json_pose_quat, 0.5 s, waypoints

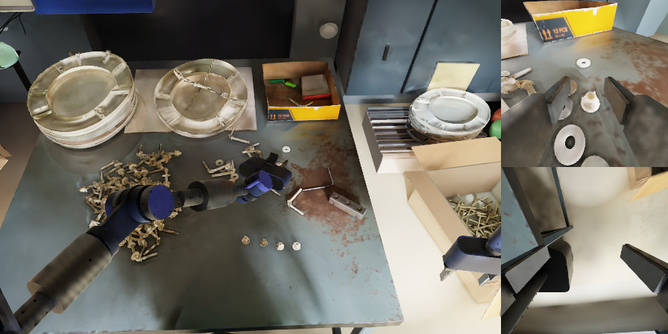R 420 -464 117, 1 1 -100, 1 -100 -1, 90. L 829 44 26, 84 -30 -46, -34 -94 -1, 42. Camera -71 23 1086, 63 9 -77, 13 -99 0
{"right": {"position": [0.420, -0.464, 0.117], "rotation": [0.004, -1.000, -0.003, -0.003], "gripper": 0.090}, "left": {"position": [0.829, 0.044, 0.026], "rotation": [0.085, 0.841, -0.152, 0.512], "gripper": 0.042}}

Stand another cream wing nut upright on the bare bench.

{"right": {"rotation": [0.004, -1.000, -0.003, -0.002]}, "left": {"position": [0.825, 0.044, 0.026], "rotation": [0.093, 0.843, -0.148, 0.509]}}
